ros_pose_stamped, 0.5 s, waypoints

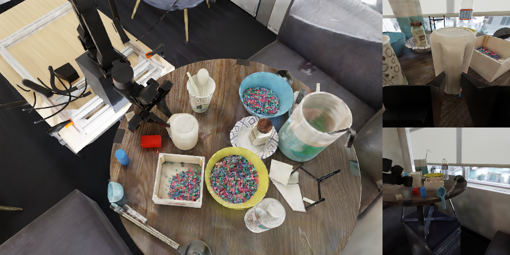R 416 -47 68, 93 13 -34, 12 -99 -3, 17. Camera 703 -281 744, -30 34 -89, 75 66 1
pose: {position: {x: 0.4158, y: -0.0469, z: 0.0680}, orientation: {x: -0.818, y: -0.041, z: -0.572, w: 0.049}}
gripper: {position: 0.0174}

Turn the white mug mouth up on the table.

pose: {position: {x: 0.4118, y: -0.0394, z: 0.0956}, orientation: {x: -0.792, y: 0.071, z: -0.597, w: 0.106}}
gripper: {position: 0.0000}
